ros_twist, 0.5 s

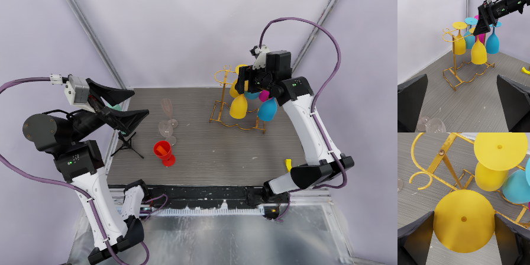R 399 -174 366, 81 31 -50, 32 -94 -8, 75. L 188 201 510, 61 -79 12, -79 -61 0, 86. Camera -112 13 855, 49 2 -87, 0 -100 -3

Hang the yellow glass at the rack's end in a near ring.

right_twist: {linear: {x: 0.001, y: 0.001, z: -0.001}, angular: {x: 0.00, y: 0.00, z: 0.00}}
right_gripper: {position: 0.034}
left_twist: {linear: {x: 0.000, y: 0.000, z: 0.000}, angular: {x: 0.00, y: 0.00, z: 0.00}}
left_gripper: {position: 0.087}
